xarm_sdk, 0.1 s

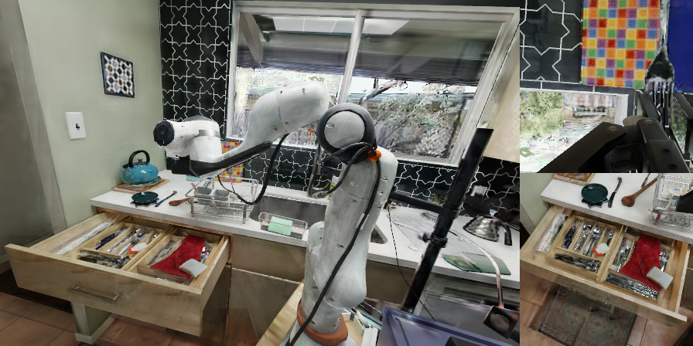R 621 -52 333, 53 -77 -36, 81 58 -7, 17. Camera -86 472 529, 57 -77 -29, -78 -61 10
arm.set_servo_cartesian([621.3, -52.4, 333.0, -169.2, 68.6, 135.8])
arm.set_gripper_position(163)

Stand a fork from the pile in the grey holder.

arm.set_servo_cartesian([614.3, -45.7, 325.8, -165.5, 70.7, 142.5])
arm.set_gripper_position(0)
